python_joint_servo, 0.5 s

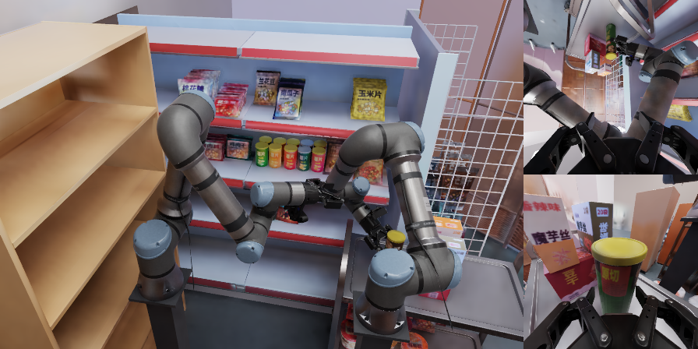R joints -70 -141 -98 -93 68 167, 418 -458 132, -64 -64 -43, -71 70 1, 81. L joints -2 -75 133 -221 -56 169, 261 -211 508, 53 -81 -26, 84 55 0, 88. Camera -843 -132 1272, 83 14 -54, 17 -99 0
right.servo_j([-1.215, -2.462, -1.710, -1.620, 1.182, 2.921])
right.gripper.move(0.081)
left.servo_j([-0.040, -1.304, 2.322, -3.850, -0.972, 2.958])
left.gripper.move(0.088)

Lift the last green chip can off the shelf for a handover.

right.servo_j([-1.176, -2.425, -1.564, -1.810, 1.216, 2.940])
right.gripper.move(0.087)
left.gripper.move(0.087)
